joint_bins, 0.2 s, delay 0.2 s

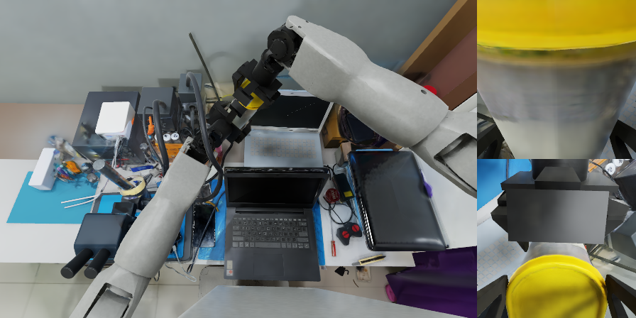R joints -57 -28 67 87 20 5 77, 614 30 379, 4 34 -94, 56 77 30, 82. L joints 2 17 -22 -97 -7 17 14, 627 59 287, 82 -47 -32, -56 -76 -32, 90. Torso joints -39. Base. Head 0 64. Camera 160 58 916, 43 -1 -90, 2 -100 2

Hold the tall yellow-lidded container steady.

127 127 127 130 127 128 129 196 128 127 128 128 128 128 128 157 128 128 128 128 128 128
